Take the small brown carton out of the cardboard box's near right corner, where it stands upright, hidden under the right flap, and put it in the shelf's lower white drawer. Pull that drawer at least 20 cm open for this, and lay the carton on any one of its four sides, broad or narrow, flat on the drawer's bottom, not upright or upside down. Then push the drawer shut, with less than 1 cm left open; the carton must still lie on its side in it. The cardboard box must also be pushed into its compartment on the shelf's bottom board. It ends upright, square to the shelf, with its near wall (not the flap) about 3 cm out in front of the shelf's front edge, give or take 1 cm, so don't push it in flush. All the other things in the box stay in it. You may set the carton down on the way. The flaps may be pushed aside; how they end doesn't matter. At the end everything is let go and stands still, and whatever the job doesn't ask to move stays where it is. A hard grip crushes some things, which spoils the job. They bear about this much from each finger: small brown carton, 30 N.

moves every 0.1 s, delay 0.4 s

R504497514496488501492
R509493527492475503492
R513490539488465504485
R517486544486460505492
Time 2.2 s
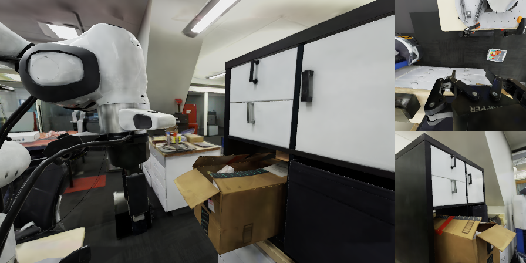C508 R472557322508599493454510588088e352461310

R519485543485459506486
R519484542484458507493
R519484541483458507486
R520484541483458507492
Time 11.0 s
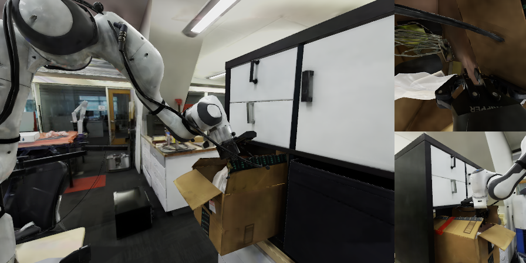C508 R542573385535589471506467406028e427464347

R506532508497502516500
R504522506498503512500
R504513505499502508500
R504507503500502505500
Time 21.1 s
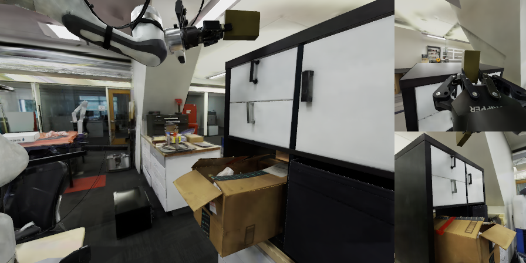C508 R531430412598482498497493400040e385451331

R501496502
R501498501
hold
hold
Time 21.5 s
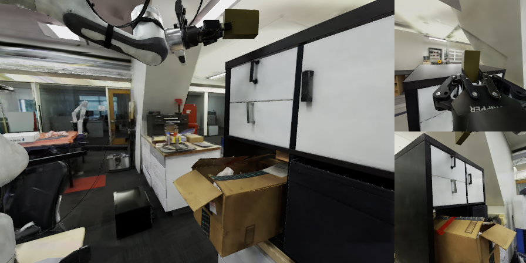C508 R531428413598480500499495400040e385451331

hold
hold
R516502504
R532504509
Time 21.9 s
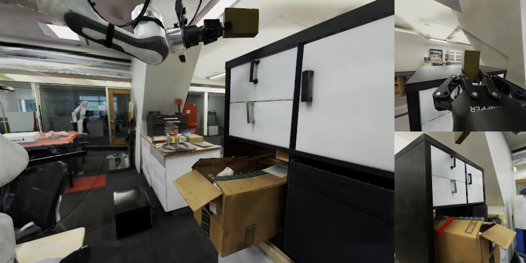C508 R531427414598479501500496400040e386451332

R546506514500499501500
R556507517
R560506519
R560505520
R551507519
R542509517
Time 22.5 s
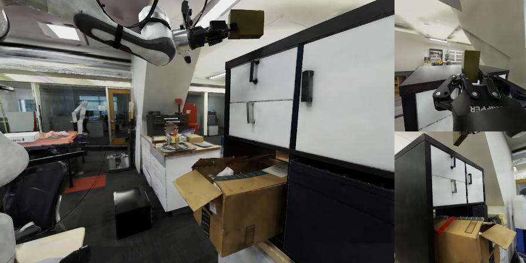C508 R536428415598479501500495400040e390452333

R528511514
R517512511
R507507509
R500502507
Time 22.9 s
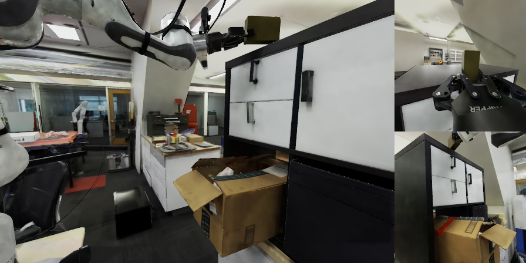C508 R554432419598480501500496400040e407454338

R497500506
R497500506
R497500505
R497500505
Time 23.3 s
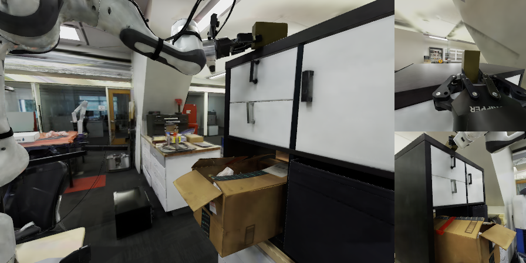C508 R561436420598480502501495400040e414456340

R498500504
R499500502
hold
hold
hold
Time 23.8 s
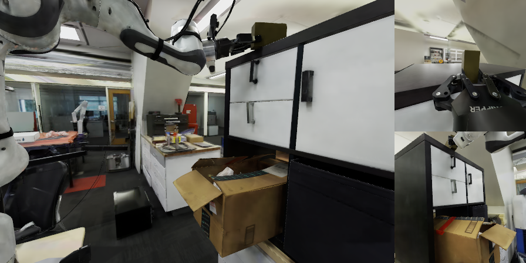C508 R560436421598480502501495400040e414457340

hold
R500500499500500500517
R500500499500500500517
R500500499500500500515
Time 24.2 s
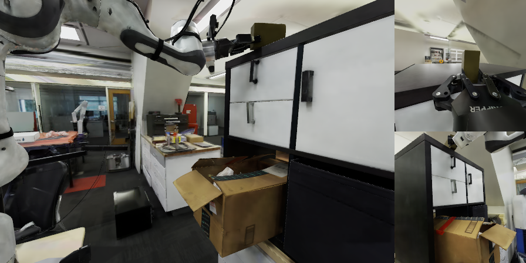C508 R560436422598480502501495400040e414457340

R500500499500500500506
hold
hold
hold
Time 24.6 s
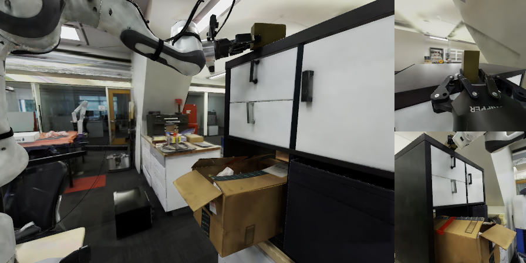C508 R560436422598480502501496400054e414457340

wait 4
R485501499
R470501499
R454504498500500502500
R441509495500501504500
R442526490500503512500
R448542486501505519500
R457554483500507525492
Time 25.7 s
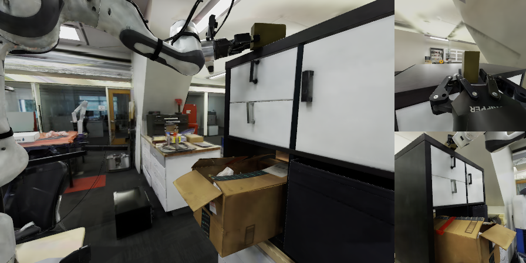C508 R558435423598480503502496400057e412456340

R464560484499507527492
R470563486498506528493
R473564488498505528500
R480570490498501528491
